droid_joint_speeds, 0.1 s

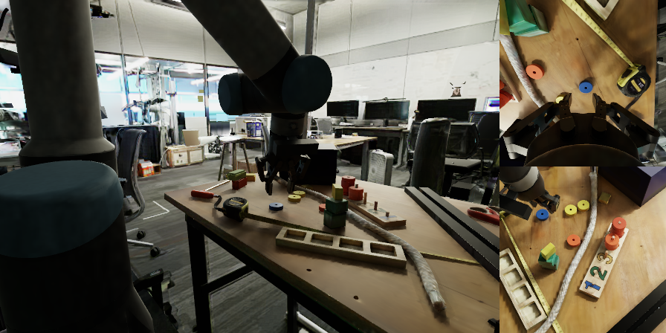R joints -190 -88 131 -138 -74 108, 451 126 57, 14 26 -96, -89 46 0, 45. Camera -1 -319 250, 61 76 -21, 78 -63 -2

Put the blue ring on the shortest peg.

[-0.01, 0.00, -0.01, 0.01, -0.01, -0.01, 0.47]
